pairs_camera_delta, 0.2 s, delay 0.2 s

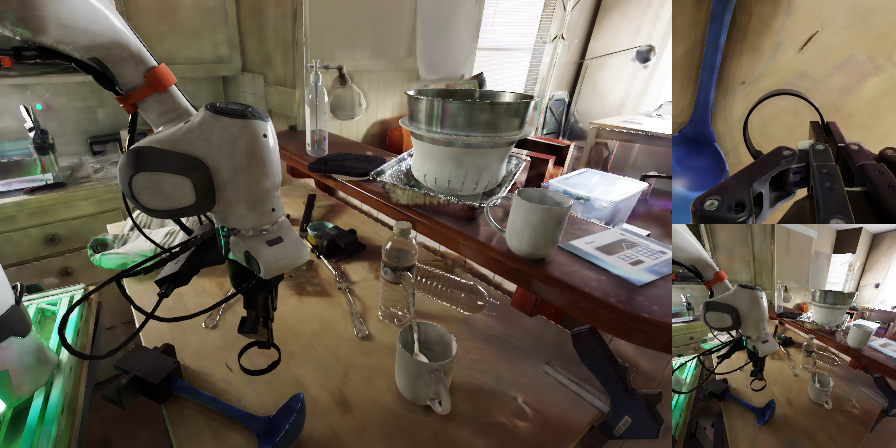R -110 177 560, -1 88 47, 9 -46 88, 5. Camera 474, 1 -89 -45

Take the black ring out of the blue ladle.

position x=+2 y=+23 z=+22 rotation rx=-0.8 ry=+0.5 rz=+0.8 grip=-5
